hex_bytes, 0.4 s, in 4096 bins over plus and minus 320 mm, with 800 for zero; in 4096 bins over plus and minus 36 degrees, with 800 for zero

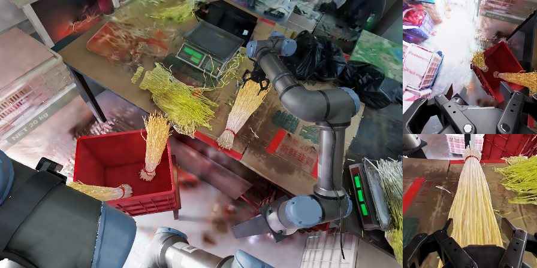R 361 950 775, -30 75 -59, -89 0 46, 88. L -280 474 82, -33 94 12, 32 -1 95, 88. Camera 1060, 8 88 46, 100 -9 0

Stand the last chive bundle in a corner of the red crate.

8078038317FC802801000800800800800800800000
